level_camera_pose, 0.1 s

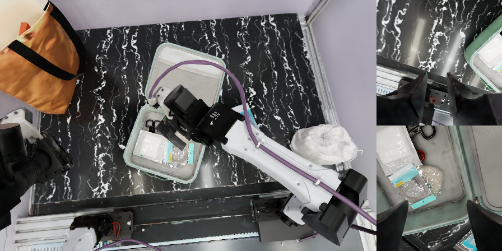R -18 626 139, -41 88 25, 57 4 82, 86. L -320 518 33, -21 87 44, 90 0 44, 30. Camera 768, 0 97 23, 100 0 0
R495657285459588525557504582086 L420630258479587544590500544030

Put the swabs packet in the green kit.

R509656287464588529566503575087
